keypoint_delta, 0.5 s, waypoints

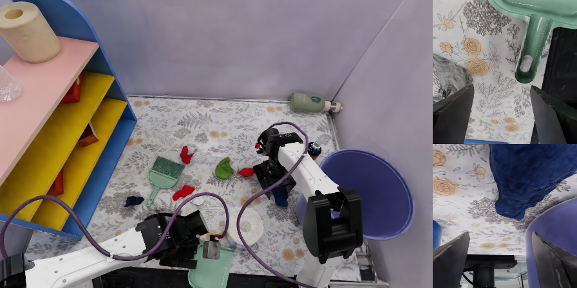R 228 792 258, 12 99 -8, 95 -9 30, 70. L -107 773 83, 17 99 2, -8 3 -100, 60. Camera 864, 2 87 49, 100 -2 0

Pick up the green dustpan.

R502501496513499491505496485 L509508474466500498489505486
